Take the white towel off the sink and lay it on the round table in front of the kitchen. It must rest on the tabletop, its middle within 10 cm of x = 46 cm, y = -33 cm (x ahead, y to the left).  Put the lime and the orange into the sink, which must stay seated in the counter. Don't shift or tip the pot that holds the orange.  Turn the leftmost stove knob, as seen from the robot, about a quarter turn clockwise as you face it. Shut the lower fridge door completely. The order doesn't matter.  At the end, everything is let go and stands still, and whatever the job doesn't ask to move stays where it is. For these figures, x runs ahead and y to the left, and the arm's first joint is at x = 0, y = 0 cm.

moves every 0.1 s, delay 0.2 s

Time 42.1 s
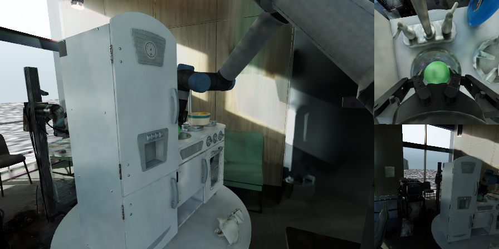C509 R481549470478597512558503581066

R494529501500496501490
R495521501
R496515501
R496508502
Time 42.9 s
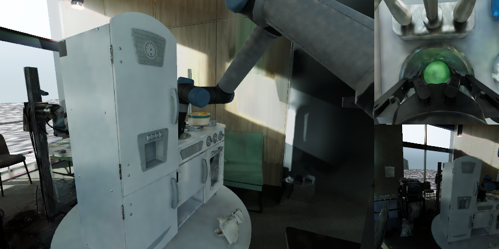C509 R480558471477597512554503584066

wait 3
R498500500500500501514
R498500500500500501509
R498500500500500501509
R499500500500500501509
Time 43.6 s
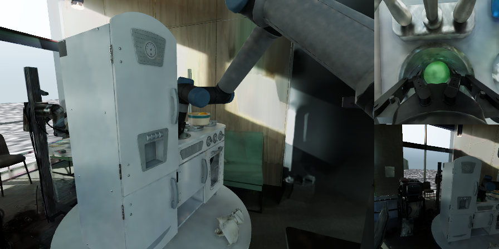C509 R480558471476596512555503584066

R499500499500500500509
hold
hold
hold
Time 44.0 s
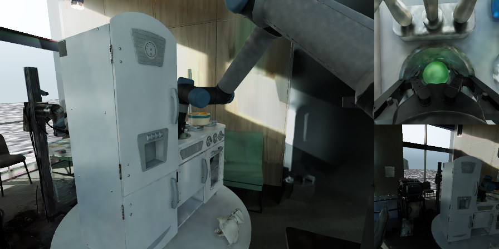C509 R479558471476596512555503584076

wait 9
R504483499
R508466497
R513449496500499500500
R517437497500498499500
R522428506499494496509
R526423515498490493509
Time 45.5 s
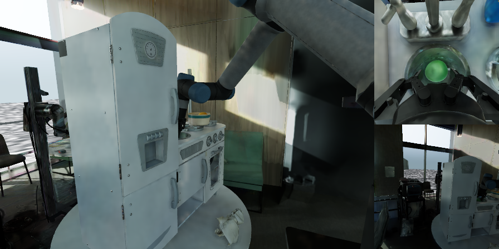C509 R481550470477596512554503584076

R532422527497484489509
R536421538497480486509
R543431550497476483485
R549441560496474480482
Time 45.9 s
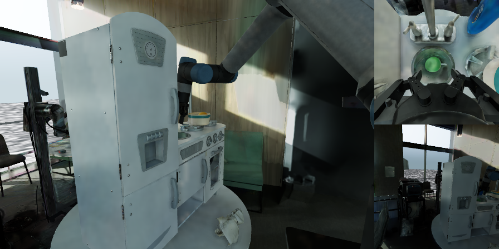C509 R487533473482598508546501589084

R555459568496472479482
R559475573496472478482
R560489575496473480491
R559499575496474481500
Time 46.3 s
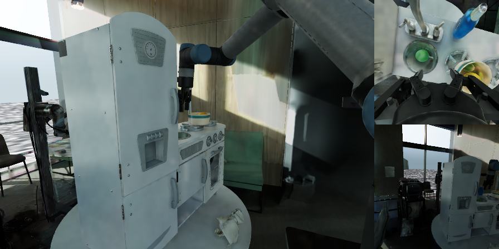C509 R498519488498600503525498597066

R551505566496479485500
R544508557497484488500
R533509543498489491500
R524508531498493494500
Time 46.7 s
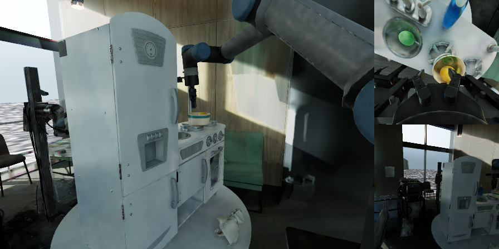C509 R511519504512599501505499600066

R516506520499496496500
R510505512
R507504507
R505503505
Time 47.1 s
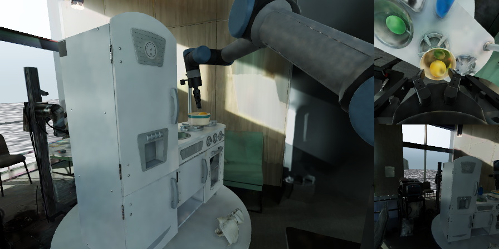C509 R516520511517599500499500600066

R504503503
R503503503
R502502502
R502502502
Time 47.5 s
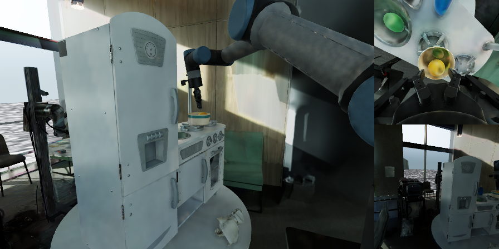C509 R517520512518598500498500600066

hold
hold
hold
hold
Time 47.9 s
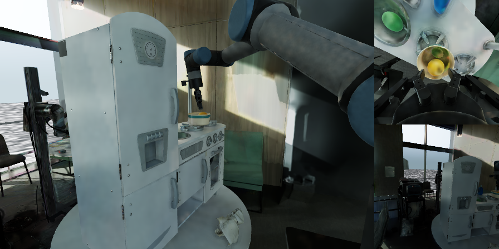C509 R517521512518598500498500600066

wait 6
R501509499500502501500
R503519498500503501500
R504526498500503501500
R505529498
R505528499
R505527500
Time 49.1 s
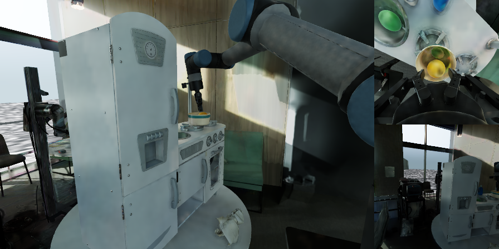C509 R518526512517598500500500600066

R504523500
R503520500
R502516500
R502513499
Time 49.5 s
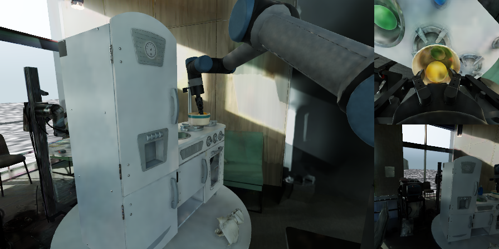C509 R519531512517599500501500600066

R501509499
R501507499
R501505499499500500460
R501504500499500500460
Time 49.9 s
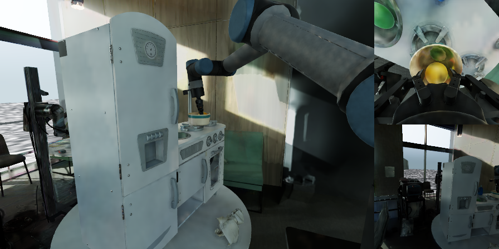C509 R519533512517599500501500600066

R501504500499500500460
R500503500
R500502500500500500460
R500502500500500500460
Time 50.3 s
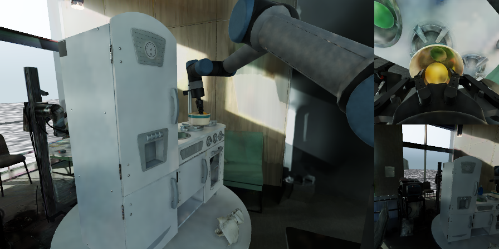C509 R520534512517599500501500600061

R500502500500500500460
R500502500
R500502499
R500502499
R500502499
R500502499
R500502499
R500502499
R500502499
R500502499
R500502499
R500502499
R500502499
R499491499
R498480499
R496461499
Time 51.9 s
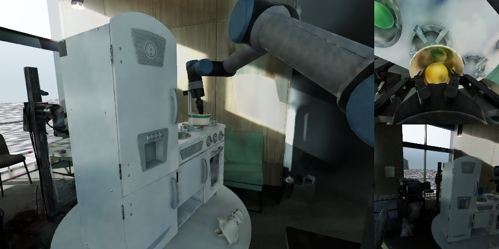C509 R520533512517599500501500600061

R494444500
R488434491500503501490
R481429482500506501490
R469444460499513502490
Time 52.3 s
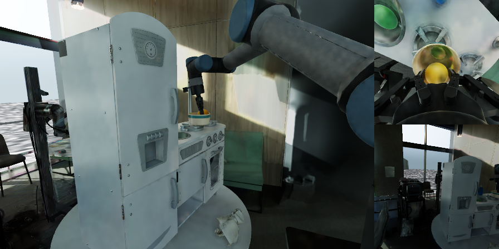C509 R519526512518598499501501600061

R459461441498518502490
R451477426498523502490
R447488415497526502490
R446499411497527502490
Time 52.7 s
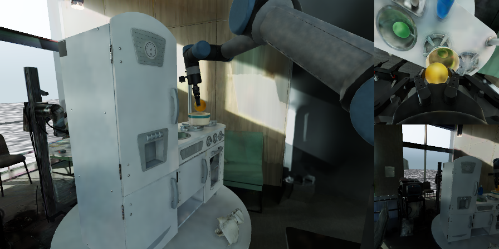C509 R510514500516599495515503599061

R445505410497527503490
R451521418497523503490
R455535427498519502490
R465551442498513502490
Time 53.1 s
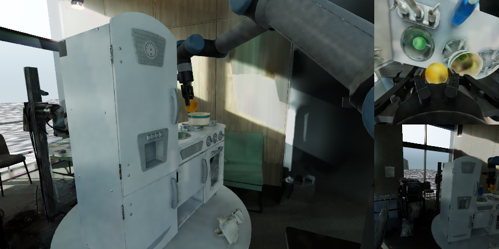C509 R498516480512599489536506593061

R473562455499508501490
R480565468500504501490
R486566478
R490558486
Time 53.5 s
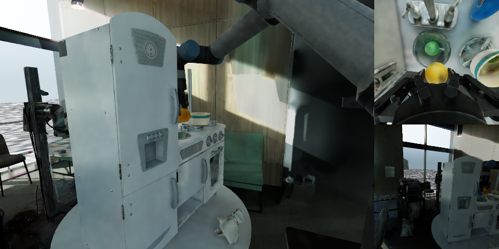C509 R491530468510599487544507589061

R494550491
R496537494
R497527496
R497517497
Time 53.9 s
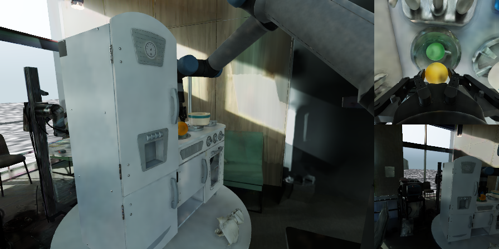C509 R490543466510599487545507589061

R497510497
R497506497
R497503497
R498502497
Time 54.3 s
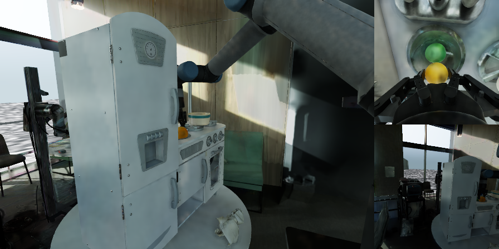C509 R490546466510599487545507589061

R498501498
R498501498
R498500498
R499500499
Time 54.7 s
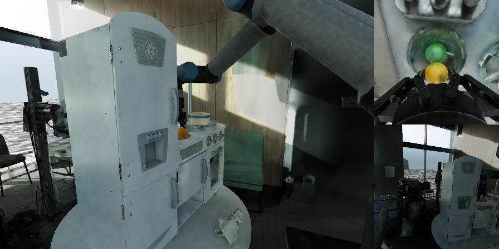C509 R489546466510599487544507589061

hold
hold
hold
R501500501503500505490
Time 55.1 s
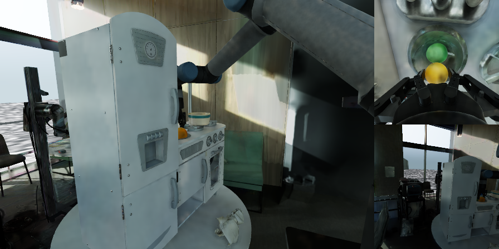C509 R489546465510599487544507589061

R501501501506500510490
R501502501509500515490
R501501502512500518490
R501500502513500520490
R501500502514500521490
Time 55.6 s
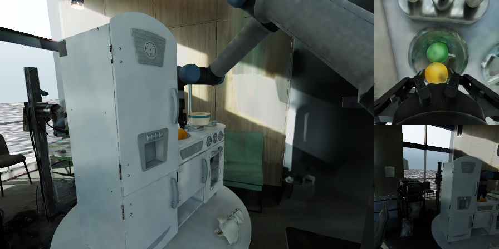C509 R489548465502600492544507590061

R502500502514500521490
R502499502514500521490
R503498502514500521490
R503498502514501521490
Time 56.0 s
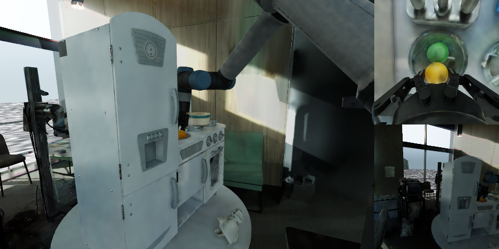C509 R489549465485599503543504590061

R503498502511501516490
R503499501510501516490
R503499501510500515490
R503498502508500513490
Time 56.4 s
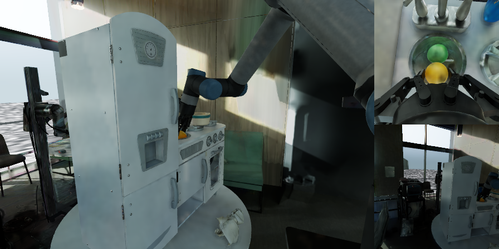C509 R489549465468594514543501590061

R503498502509500514490
R503499502510500514490
R503499502509500513490
R503500502507500510490
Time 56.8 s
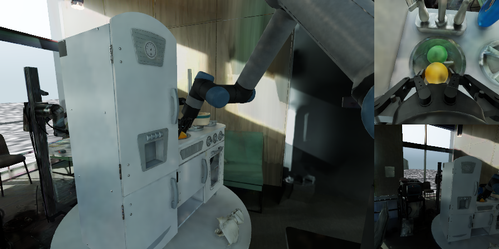C509 R489549465458589520543500591061

R503500502504500506490
R502501502502500503490
R502501502
R500500500
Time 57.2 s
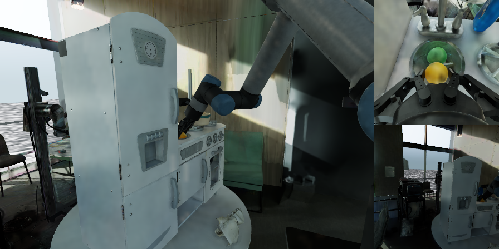C509 R489549465452584524542498591061

hold
hold
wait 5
R500500500500500500514
R500500500500500500509
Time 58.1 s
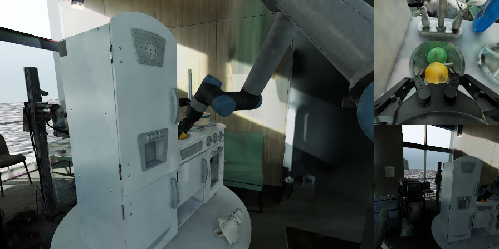C509 R489549465451584525542498591061

R500500500500500500509
R500500500500500500509
R500500500500500500509
hold
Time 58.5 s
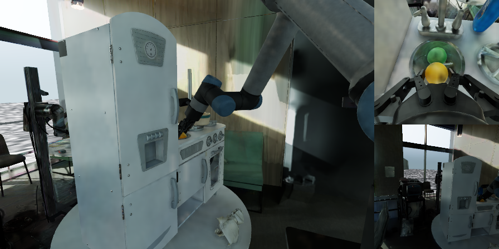C509 R489550464451584525542498591072

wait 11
R508486497
R517471492
R527458487
R534448483500501499500
